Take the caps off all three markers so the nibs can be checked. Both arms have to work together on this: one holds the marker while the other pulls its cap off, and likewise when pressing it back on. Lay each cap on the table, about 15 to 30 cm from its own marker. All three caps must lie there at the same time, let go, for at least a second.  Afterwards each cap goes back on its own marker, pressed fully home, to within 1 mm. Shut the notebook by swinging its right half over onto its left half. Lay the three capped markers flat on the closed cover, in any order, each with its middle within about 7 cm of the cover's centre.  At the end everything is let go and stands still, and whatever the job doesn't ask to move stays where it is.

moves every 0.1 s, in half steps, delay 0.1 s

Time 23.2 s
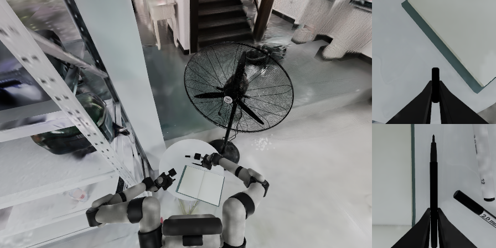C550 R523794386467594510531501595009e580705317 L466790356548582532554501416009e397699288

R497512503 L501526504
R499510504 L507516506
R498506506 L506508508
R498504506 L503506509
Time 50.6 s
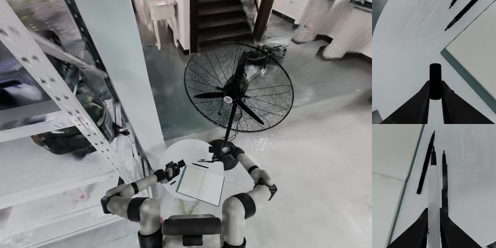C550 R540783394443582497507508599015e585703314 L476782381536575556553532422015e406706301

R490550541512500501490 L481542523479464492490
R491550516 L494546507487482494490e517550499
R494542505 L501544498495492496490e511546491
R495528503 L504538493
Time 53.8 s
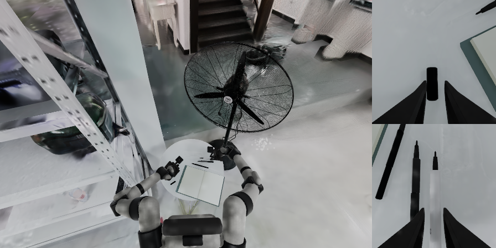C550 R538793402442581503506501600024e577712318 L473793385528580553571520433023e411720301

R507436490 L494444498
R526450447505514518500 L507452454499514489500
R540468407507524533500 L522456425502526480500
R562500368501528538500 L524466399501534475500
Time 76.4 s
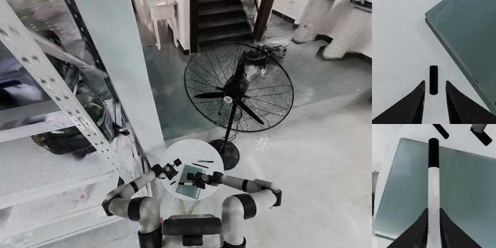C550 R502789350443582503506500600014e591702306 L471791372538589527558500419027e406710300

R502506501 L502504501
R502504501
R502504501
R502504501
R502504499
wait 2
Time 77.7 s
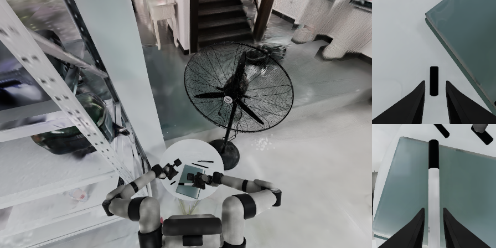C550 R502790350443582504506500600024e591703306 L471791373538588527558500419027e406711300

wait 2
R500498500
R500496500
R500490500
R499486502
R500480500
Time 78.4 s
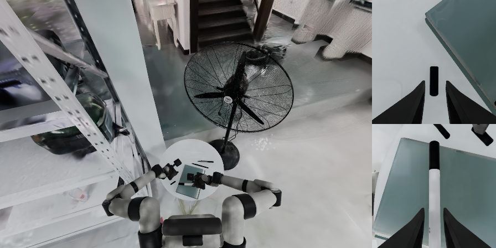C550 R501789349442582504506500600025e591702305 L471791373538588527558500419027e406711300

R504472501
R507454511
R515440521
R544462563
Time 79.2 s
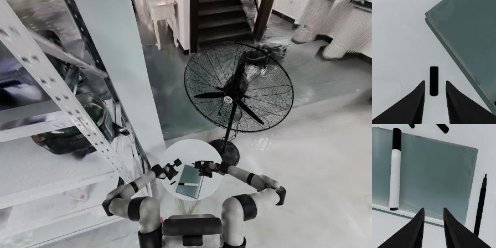C550 R516781369443582504507500600025e592696307 L471791373538588527558500419027e406711300

R565504611
R554508587
R540508570
R519514543
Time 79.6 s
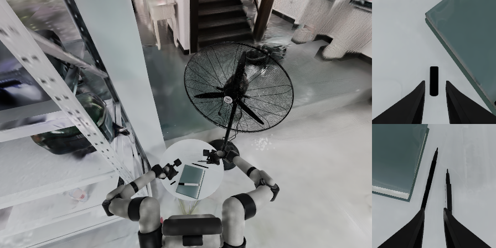C550 R531782390444583505507499600025e587700312 L471791373538588527558500419027e406711300

R509522528
R498524508
R495522503
R496514501
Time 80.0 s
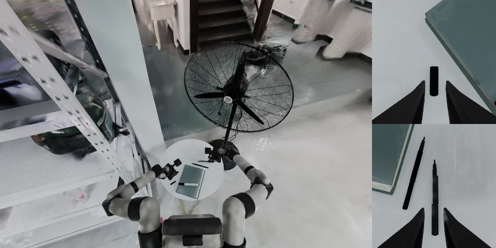C550 R533787395443582504507500600025e584705315 L471791373538588527558500419027e406711300

R496508501
R498504501
R497502503
hold
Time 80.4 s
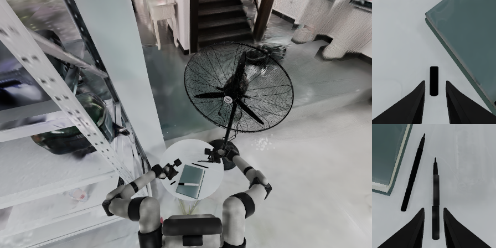C550 R533789395443582504507500600025e583706315 L471791373538588527558500419027e406711300

R498498501
R498496501
hold
hold
hold
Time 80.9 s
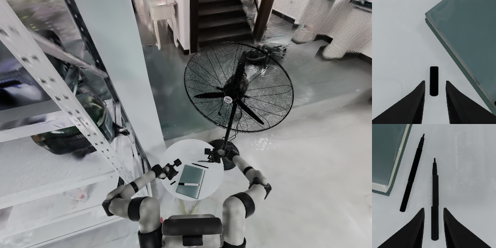C550 R533789395443582504507500600025e583706315 L471791373538588527558500419027e406711300

hold
R504504501 L499508502
R510510501 L499516504
R509522498 L499522502
R506532495 L502522499
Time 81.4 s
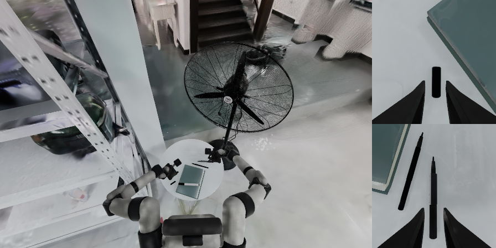C550 R534790396443582504506500600025e582707316 L471793373538588528558500419027e407711300

R499528496 L502516499
R497520497 L502512499
R498512501 L501510498
R499510502 L501508498
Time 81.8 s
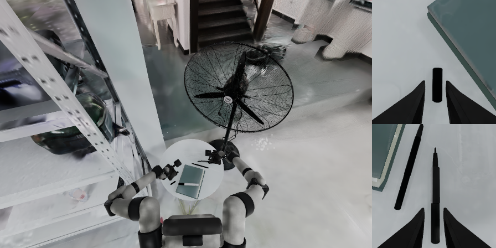C550 R534795395443582504506500600025e581710316 L471796374538588528558501419027e407713300

R500508500 L501506498
R499508498 L502502499
R500504500
hold
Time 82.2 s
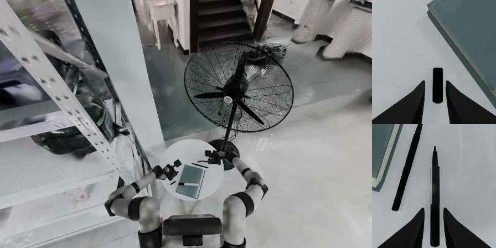C550 R534796395443582503506500600025e580711316 L471796374538588528558500419027e407713300

hold
hold
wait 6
R500500500500500500476 L501502498500498500473
R500500500500500500476 L501502498500498500473
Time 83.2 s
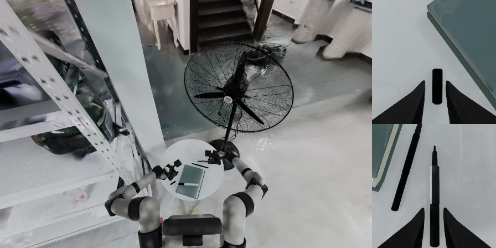C550 R534796395443582503506500600019e580711316 L471796374538588528558501419021e408714300

R500500500500500500489 L501502498498500499486
R500502500500500500489 L501502498498500499489
R500502500500500500489 L501502498500500500489
L499502498500500500489
R499500498 L499500498
R499498498
R501494498 L500494500
R498488501 L500488500
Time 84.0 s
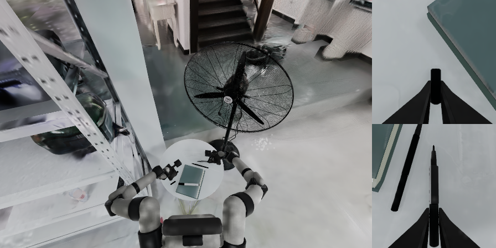C550 R534796395443582504506500600013e580711316 L471796374538588528558501419012e408714300

R502478501 L498478499
R502470501 L498468501
R503446497496502501490 L499446510506504502490
R504426495492502500490 L504426516512508503490
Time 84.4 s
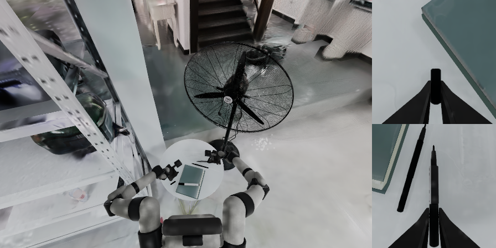C550 R533793394442582503506501600013e582708315 L472794372539588526558499418012e407712300

R503426468468500501490 L526436531531526509490
R504436443447500503490 L546458543548544514490
R497454445451500502490 L562470543554554514490
R490466462464500502490 L570466546555556512490
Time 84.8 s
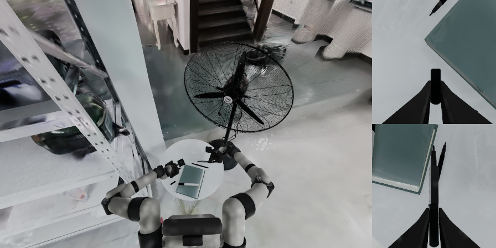C550 R534781386441579483506526596013e584701316 L478785377540584538538522410012e407708301

R484480483481500501490 L564460552556554514490
R476490495494498500490 L557466548552550515490
R480494498 L559474532537536509490
R487496500 L560478522524522505490
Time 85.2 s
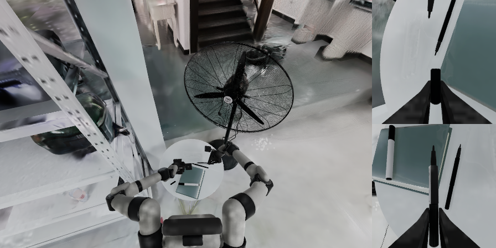C550 R531778383441576473506537593013e582699317 L490781384548572549503555417012e410708305

R494494500 L549482512512512501490
R496494501 L535484510506506500490
R498494501 L514486510
R498494501 L507490511
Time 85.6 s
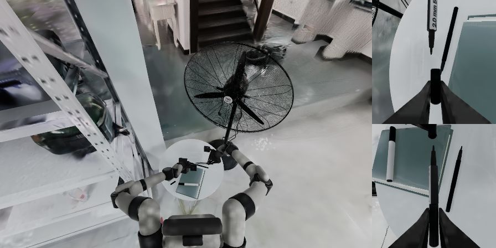C550 R530778383441576473506537593013e582699317 L499779385552569550496560420012e413710308

R498494501 L502490509
R498496499 L501490511
L497490510
L497490510
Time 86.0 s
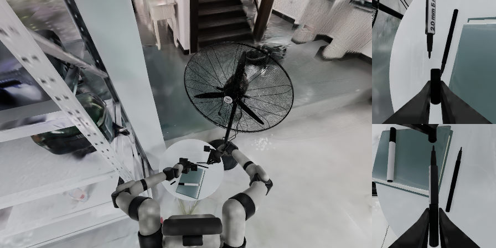C550 R530777383441576473506537593013e582699317 L500779385552569550496560420012e414711308

L497490510
L497490510
L498492508
L498494506
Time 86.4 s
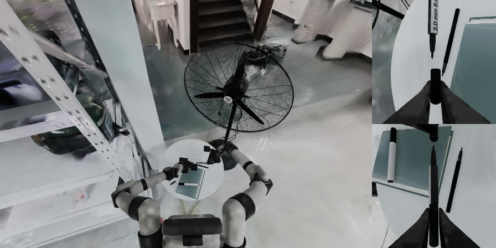C550 R530777383441576473506537593013e582699317 L499779385552569551496561421012e414710308

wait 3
L504496501
L506492500501500502490
L511492499
L515496498
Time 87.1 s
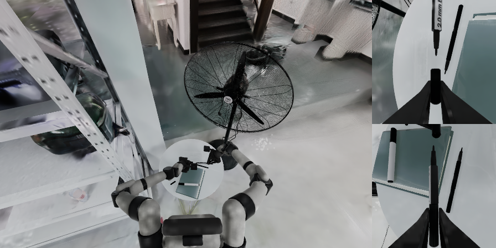C550 R530777383441576473506537593013e582699317 L499778387549570552496562422012e414710309

L521500494
L519502493
L514502494
L514502494
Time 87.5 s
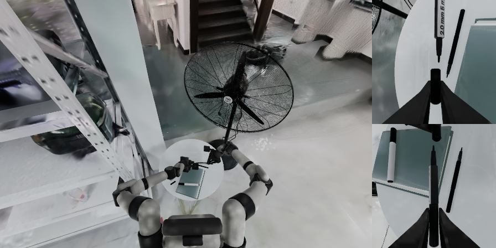C550 R530777383441576473506537593013e582699317 L501777387549569552496562422012e415710310

L525502493
L533502493
L542500492
R494500500 L550498488
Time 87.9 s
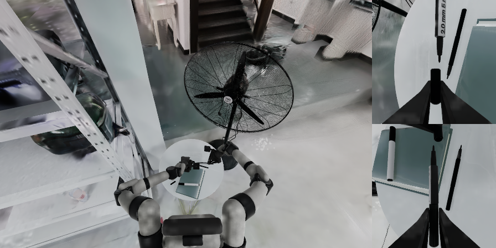C550 R531777383441576473507538592013e582699317 L502778388547570553496562422012e417711310

R487498500 L556496485497506495490
R479496500 L561494483497506495490
R466494501 L564492481498508493490
R456492500500496506490 L569488479498510491490
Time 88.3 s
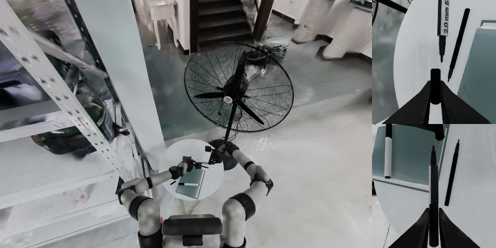C550 R534779383443578475510537592013e582699317 L504779389544572554496562422012e420713312

R446490499502494509490 L571488477498510491490
R438488498502494509490 L574486474499512489490
R433486495501492511490 L579484471498514487490
R427482493500490513490 L582482470498514487490
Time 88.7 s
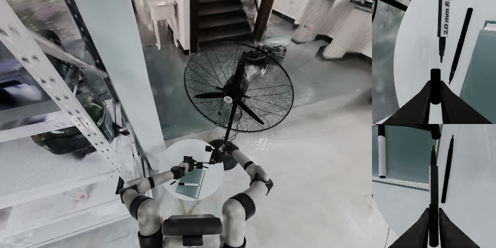C550 R534780384444579476514537592013e582699317 L505780390542572556496562422012e421714313

R427480493500488513490 L580482469498514487490
R429480494500488513490 L580480467498516487490
R440480491502486515490 L566478467498516485490
R455480491502486515490 L553476468498516485490
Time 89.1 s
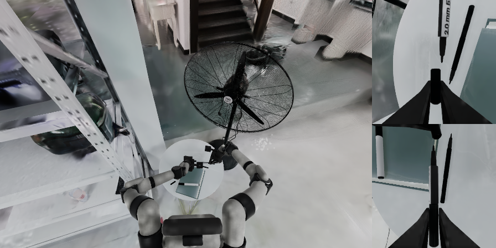C550 R534780384445580477515537592013e582699317 L505781390540573556496562422012e421714313

R470480489500488515490 L541476468498516485490
R484484489500490513490 L529478473498514487490
R486486492500492513490 L523482478497510489490
R489488495500494508490 L517486484498508491490
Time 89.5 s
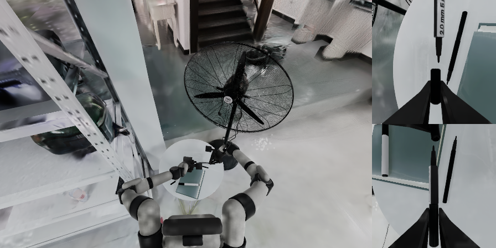C550 R534778384443578475510536593013e583698317 L506779387546571553495562422012e420713312

R492494493498496506490 L509494492499504496490
L501500496
hold
hold
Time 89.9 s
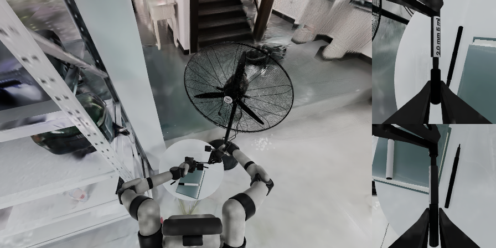C550 R532777383441577474507536593013e583698317 L509777386550570552494562422012e419713312

L496502499
L496502499
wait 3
R487500500 L513500500
R477500501 L525500499
R470500502 L532500499
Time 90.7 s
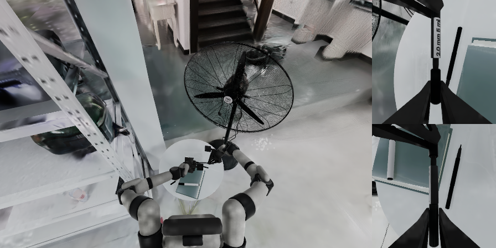C550 R531777383441576473506537593013e582699317 L510777385550570551494562422012e420713312

R465498504 L534500499
R463496504 L534498498
R458496502 L541494495
R452494499 L543492494
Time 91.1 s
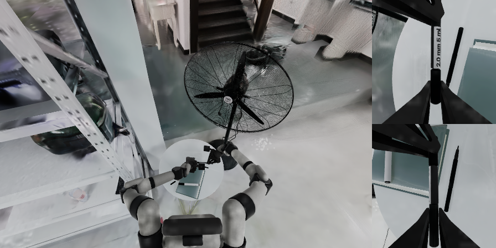C550 R530778384442577475509537592012e582699318 L510779386547571552495561421012e422714313

R447494497501496504490 L550488492502504494490
R449490497500494506490 L549486489500506492490
R451490496500494506490 L548484487500508492490
R470488495500492506490 L531482488500508492490
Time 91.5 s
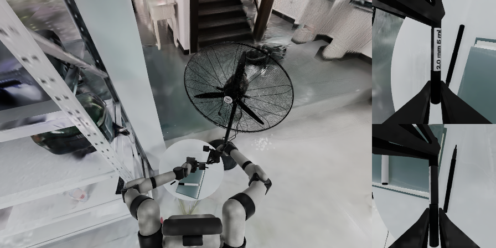C550 R530779384443578475511537592012e581699318 L510780387545572553496561421012e423715314

R487488494500492508490 L515480490502508492490
R500488494502492507490 L503482490502508492490
R514492494501496504490 L492486493500506494490
R516494496 L488492497
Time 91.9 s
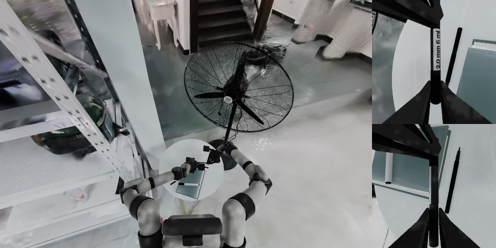C550 R530778383441576474507538592013e582699318 L510778386549570552495561421012e421714313

R515498500 L487496500
R514502502 L491498503
R512502501 L493500502
R512502501 L493502502
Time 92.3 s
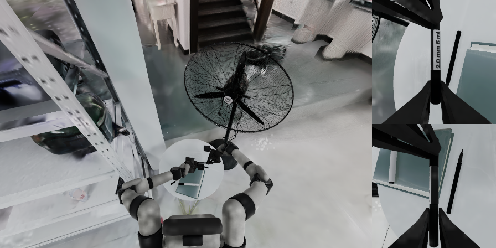C550 R530777383440575473505538592013e582699317 L510777385551569551495561421012e420713312

R512502501 L493502502
R512502501 L493502502
R512504501 L495502503
R512502501 L495502503
R510502501 L495502503
R510504501 L495502503
R508504502 L495502503
R508502502 L495502503
R508504502 L495502503
R508504502 L495502503
R506502502 L495502503
R506502502 L495502503
R506504502 L495502503
R506504500 L495502503
R506504500 L495502503
R506502502 L495502503
R506502502 L495502503
R506502502 L495502503
R506502502 L495502503502498501514
R506502502 L495502503502498501514
R506502502 L495502503500498500512
